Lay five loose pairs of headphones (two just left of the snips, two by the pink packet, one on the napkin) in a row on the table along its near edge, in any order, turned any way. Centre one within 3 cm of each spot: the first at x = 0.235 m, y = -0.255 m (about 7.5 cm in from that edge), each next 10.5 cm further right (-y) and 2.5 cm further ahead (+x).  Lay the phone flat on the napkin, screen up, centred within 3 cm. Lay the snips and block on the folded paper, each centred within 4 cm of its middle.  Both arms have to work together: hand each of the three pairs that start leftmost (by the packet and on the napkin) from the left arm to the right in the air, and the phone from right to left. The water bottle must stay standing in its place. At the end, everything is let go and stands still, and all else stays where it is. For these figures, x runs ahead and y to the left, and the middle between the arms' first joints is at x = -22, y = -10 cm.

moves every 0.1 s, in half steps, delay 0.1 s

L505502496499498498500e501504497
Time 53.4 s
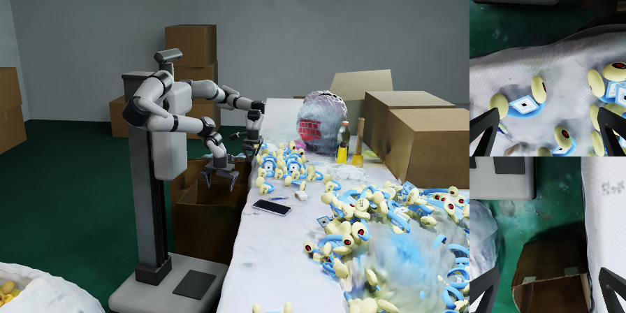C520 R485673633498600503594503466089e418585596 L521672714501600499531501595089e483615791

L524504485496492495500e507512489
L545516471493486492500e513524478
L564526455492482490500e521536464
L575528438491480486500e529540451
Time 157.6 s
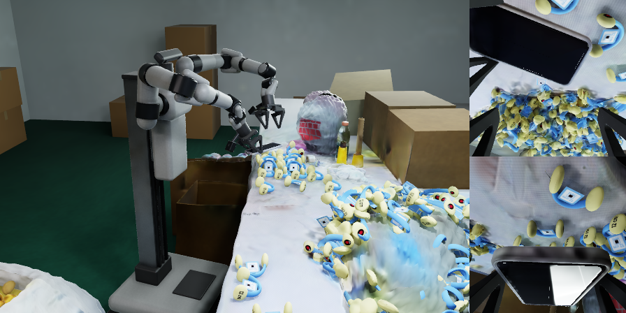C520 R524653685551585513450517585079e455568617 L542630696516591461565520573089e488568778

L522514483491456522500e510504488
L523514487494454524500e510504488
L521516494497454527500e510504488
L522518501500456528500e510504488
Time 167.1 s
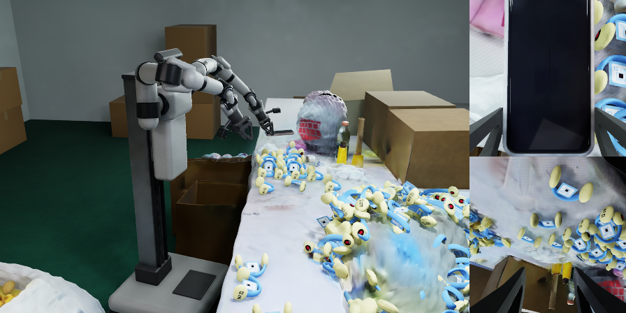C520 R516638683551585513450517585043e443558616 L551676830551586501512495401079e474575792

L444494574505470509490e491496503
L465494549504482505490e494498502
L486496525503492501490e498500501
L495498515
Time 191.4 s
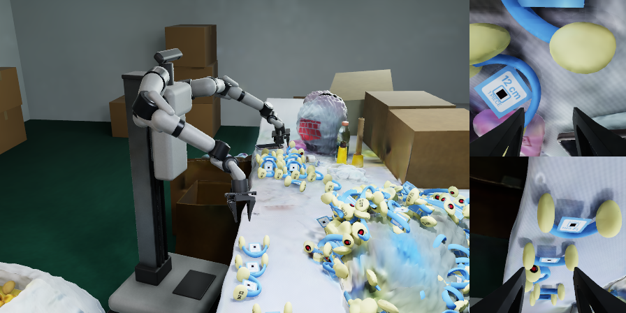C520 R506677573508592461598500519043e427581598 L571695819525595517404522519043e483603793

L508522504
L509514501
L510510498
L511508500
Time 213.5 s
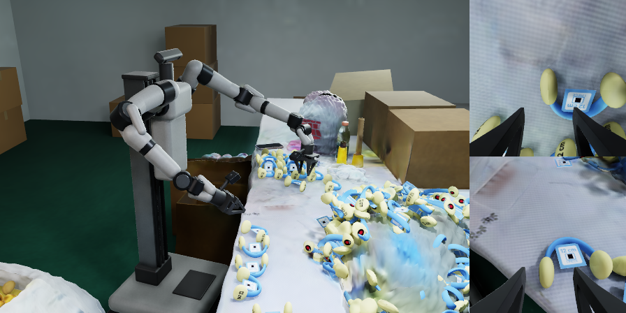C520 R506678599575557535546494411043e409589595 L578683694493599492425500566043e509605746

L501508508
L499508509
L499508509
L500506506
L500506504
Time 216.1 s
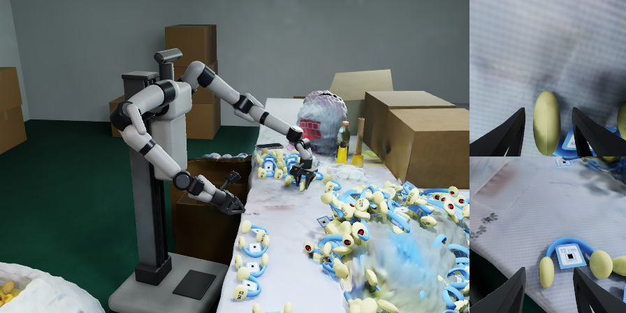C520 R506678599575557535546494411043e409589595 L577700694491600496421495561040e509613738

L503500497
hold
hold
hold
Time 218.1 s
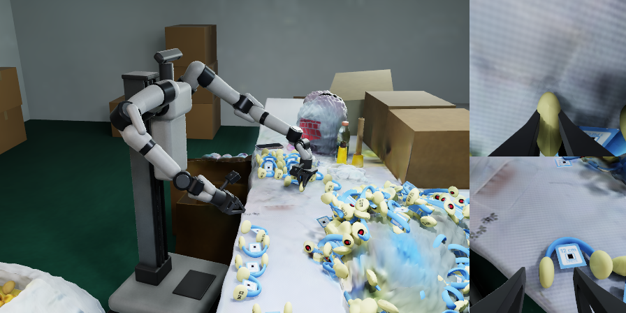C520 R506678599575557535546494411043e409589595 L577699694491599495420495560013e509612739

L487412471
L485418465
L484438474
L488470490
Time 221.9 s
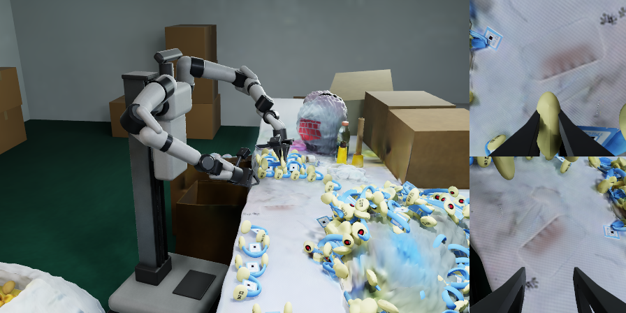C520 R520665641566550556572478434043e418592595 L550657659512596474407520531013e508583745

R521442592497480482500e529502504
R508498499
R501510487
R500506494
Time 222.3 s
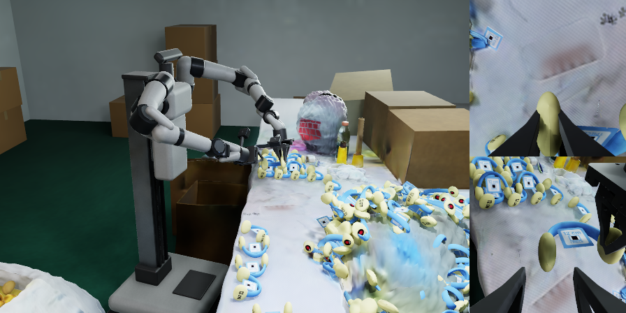C520 R524653661562543565578468447043e424592596 L550657659512596474407520531013e508583745

R500506496
R500504496
R499504498
hold
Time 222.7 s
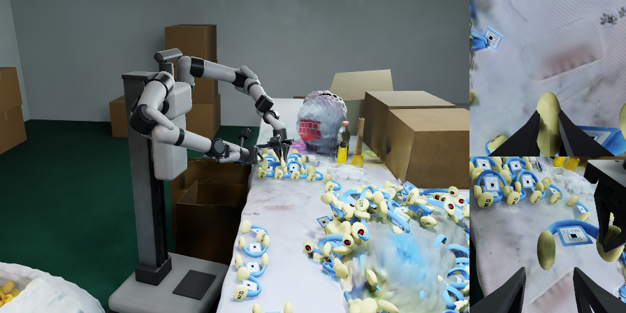C520 R524653661563544565578468446043e424592596 L550657659512596474407520531013e508583745

hold
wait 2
R510512509499500503500
R518524521498500505500
R524524531
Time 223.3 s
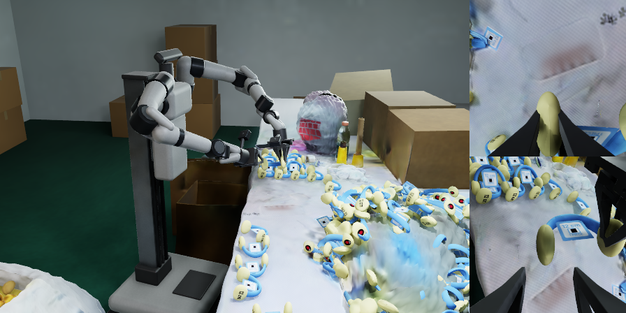C520 R525656660563546563578468446043e425593596 L550657659512596474407520531013e508583745

R523512534500496500500
R516506520
R514500516
R517502517
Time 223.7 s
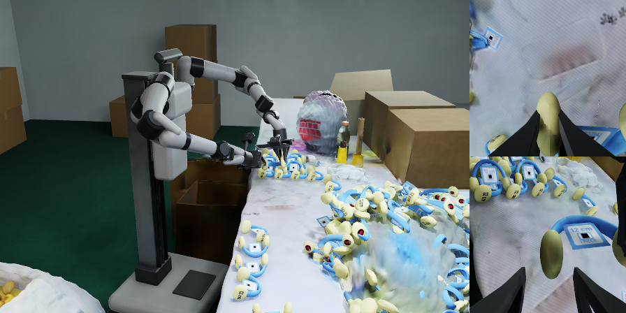C520 R528660665561548563579469447043e430598597 L550657659512596474407520531013e508583745

R516502515
R514500514
R511500513
R511500513
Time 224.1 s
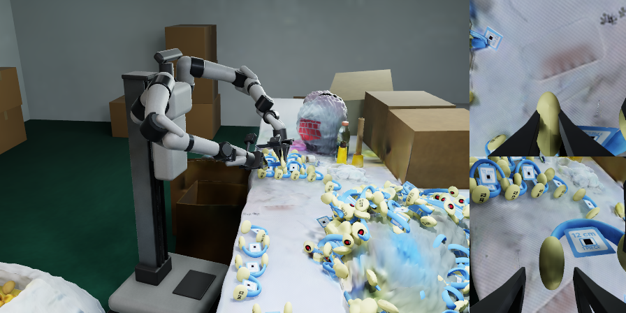C520 R530662667561548563579469447043e432600598 L550657659512596474407520531013e508583745

R510498511
R512498510
R509496507
R507496508501500497495
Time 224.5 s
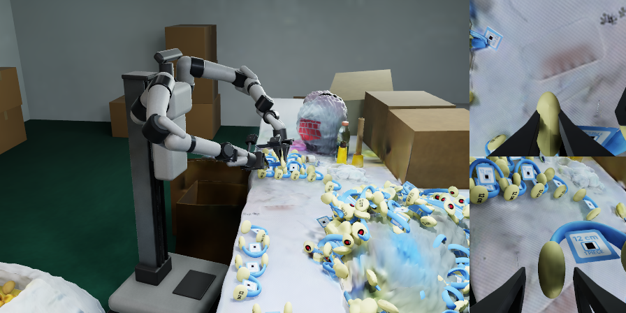C520 R531662668561548563579469447043e433601598 L550657659512596474407520531013e508583745

R507496506501500497495
R507496506502500499490
R506494504500500500490
R504494505499500498490
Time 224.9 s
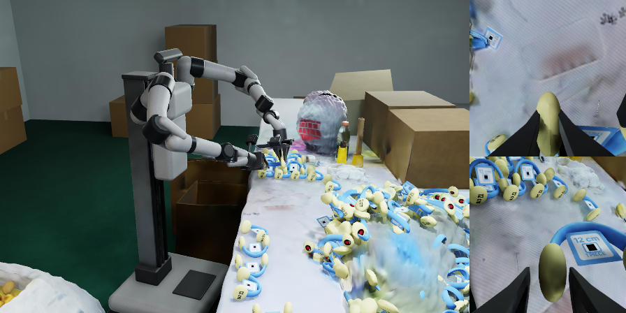C520 R532663668561548563579469447032e434602598 L550657659512596474407520531013e508583745

R504492505501498497490
R505490507501498497490
R504494505502498499490
R502494506502498499491
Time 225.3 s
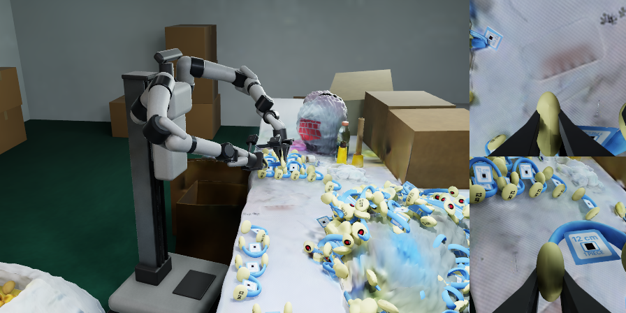C520 R532663668562548563578469446016e434602598 L550657659512596474407520531013e508583745

R501496504500500500493
R501496502500500500493
R501498502500500500495
R501500502500500500495
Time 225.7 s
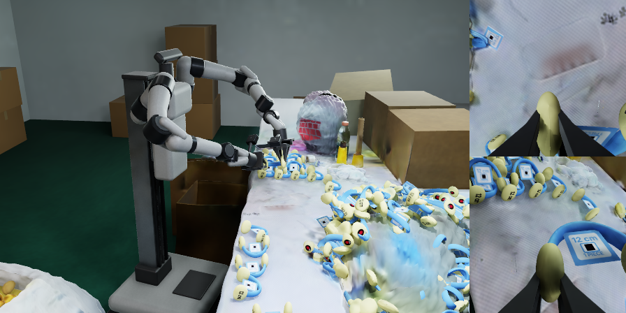C520 R532663668562548563578469446013e434602598 L550657659513596474407520531013e508583745

R501500502500500500505
hold
hold
hold
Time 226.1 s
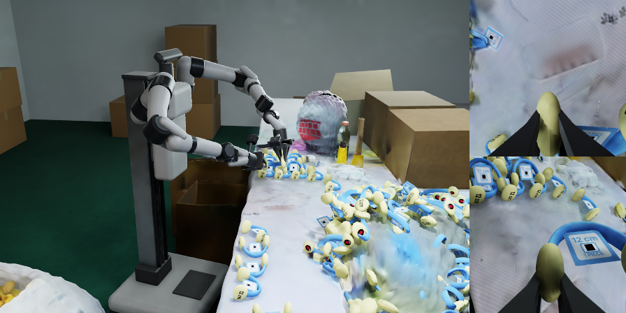C520 R532663668562548563578469446013e434602598 L550657659513596474407520530013e508583745

L497502499500500500532
L499500498500500500532
L499500498500500500521
R499502496
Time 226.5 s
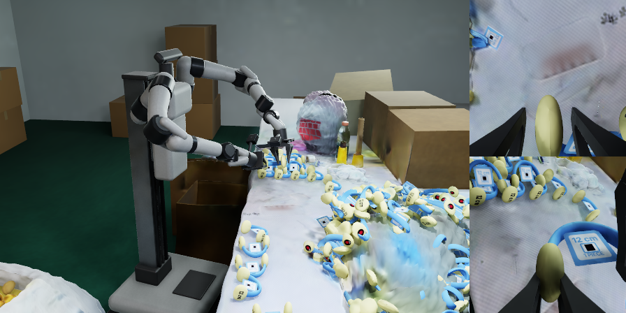C520 R532663669562547563579469447013e434602598 L550657659513596474407520530042e508583745

hold
R499500496
hold
L498482507
L496462512
L493434515
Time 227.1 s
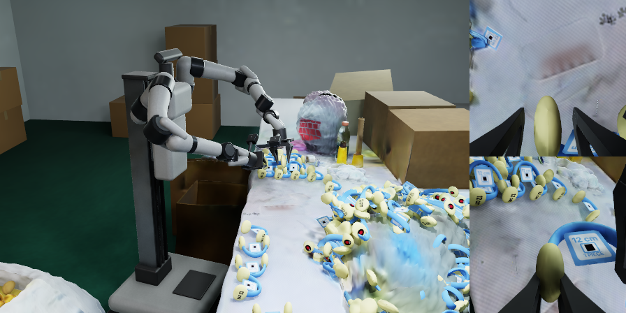C520 R532662669562547563579469447013e434602598 L550655659512596474407520530043e507582745

L492418520
L495426517
L498440511
L496470508
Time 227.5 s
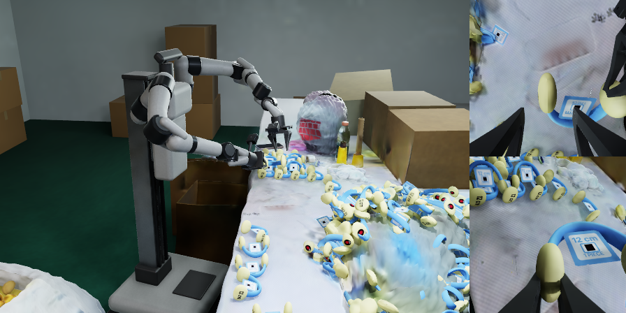C520 R532662669561547563579469447013e434602598 L548643663513596474407521531043e505575749

L498486501
L499494498
L497494499
L499494498
L499494498
L499496498
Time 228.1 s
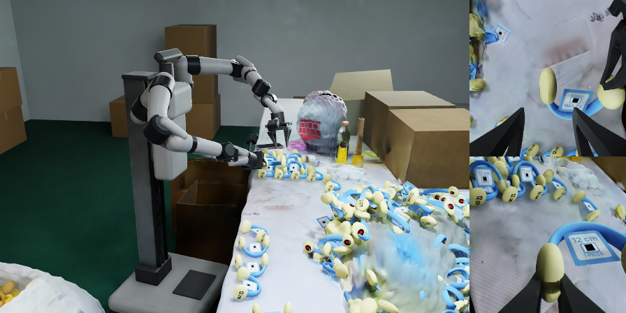C520 R532662669562547563579469447013e434602598 L548640663513596474407521531043e504573750

hold
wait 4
R497522475506504504500e490508497
R484576410516518513500e465526492
R453642332522534526500e436542488
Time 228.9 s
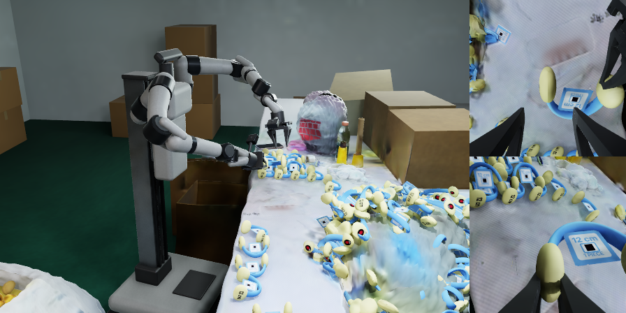C520 R533663666563545564578471444013e432603598 L548640663513596474407521531043e504573750

R405688285523544532500e419544488
R377676307517540530500e424536492
R398616374510526520500e448522498
R452546452505510507500e478508499
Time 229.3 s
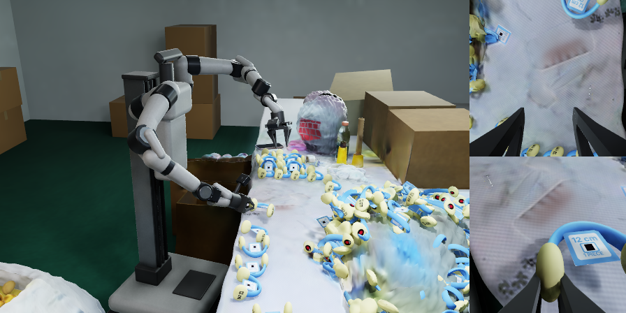C520 R515695628569550552562493422013e420610596 L548640663513596474407521531043e504573750

R499500496
R510492503
R505494502
R505494502
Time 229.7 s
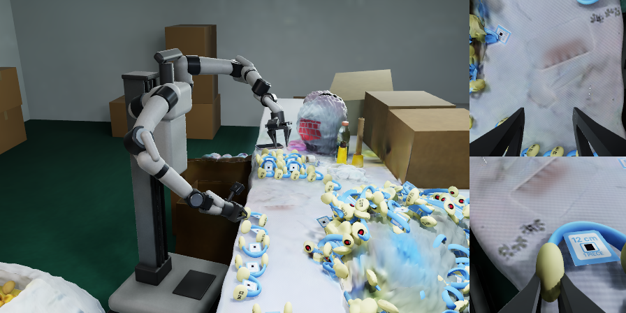C520 R511698625570550550560496420013e418611596 L548640663513596474407521531043e504573750

R505496502
R504498500
hold
hold
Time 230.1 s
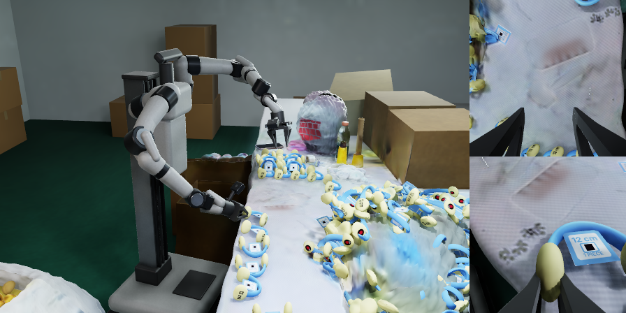C520 R512698626570550551561496421013e418611596 L548640663513596474407521531043e504573750

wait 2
R501508502
R503516501
R501514504
R500510504
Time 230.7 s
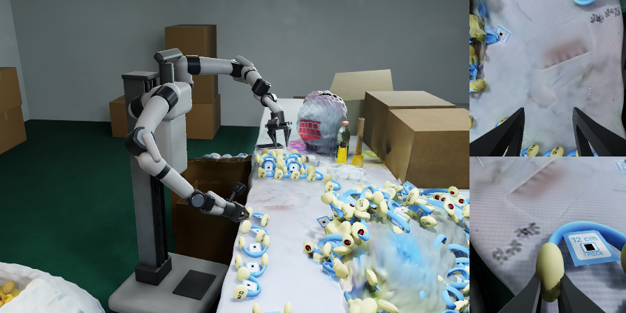C520 R513698624571549550560495420013e418612596 L548640663513596474407521531043e504573750

R494510507501500502531
R493510505501500502531
R495508504500500500520
R495508504
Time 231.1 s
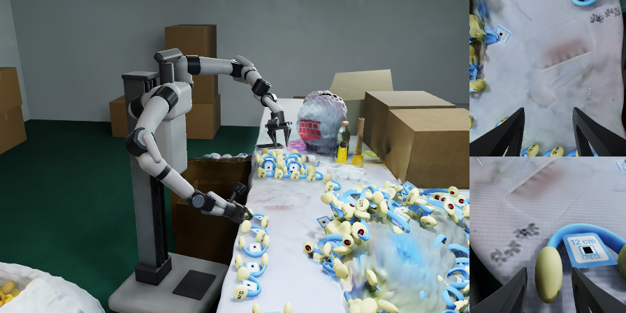C520 R514699625571549551560495420041e419613596 L548640663513596474407521531043e504573750

R495506504
R494506502
R496504501
R490480497
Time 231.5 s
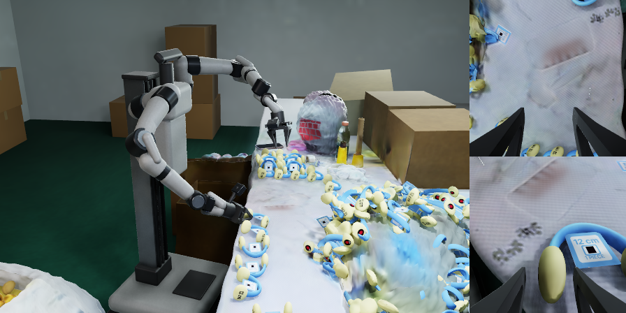C520 R513699625571549551561495421043e418612596 L548640663513596474407521531043e504573750

R486454492
R479430482
R477412468
R481420471
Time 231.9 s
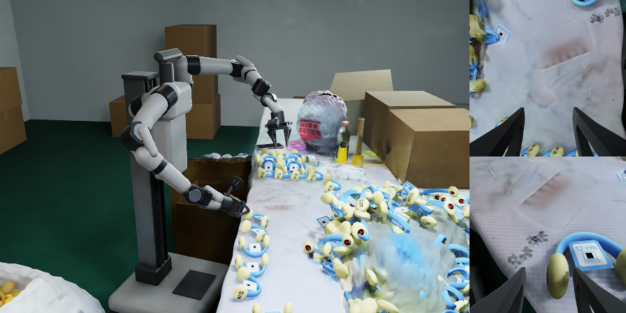C520 R510690625571548552561496421043e415605595 L548640663513596474407521531043e504573750

R481438477
R488470490
R494492496
hold
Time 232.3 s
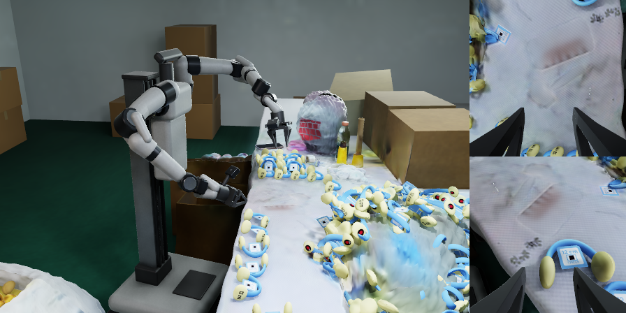C520 R508680621571548551560494421043e411595595 L548640663513596474407521531043e504573750

hold
hold
hold
hold
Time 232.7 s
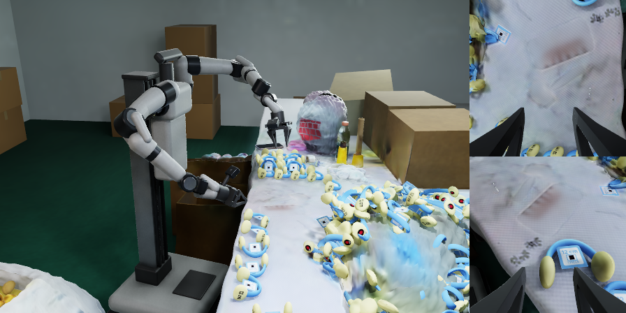C520 R508680621571548551560494420043e411595595 L548640663513596474407521531043e504573750

hold
hold
hold
hold
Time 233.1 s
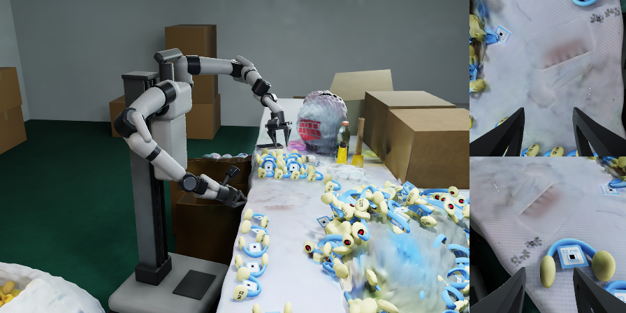C520 R507680621571549551560495420043e411595595 L548640663513596474407521531043e504573750

hold
hold
hold
hold
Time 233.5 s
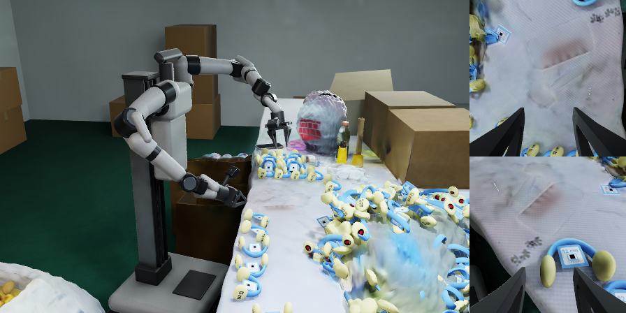C520 R507680621571549551560495420043e411595595 L548640663513596474407521531043e504573750

done
